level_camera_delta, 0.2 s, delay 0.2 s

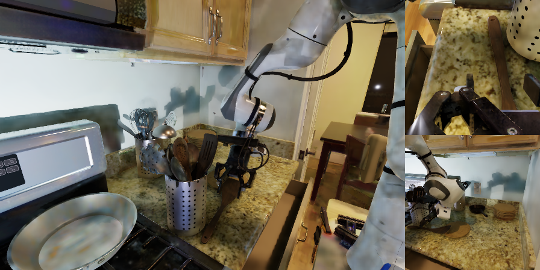R 94 388 561, -30 71 -63, -88 5 48, 64. Camera 452, 1 31 95, 100 -2 0

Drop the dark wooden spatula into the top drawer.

R479531504505494504501
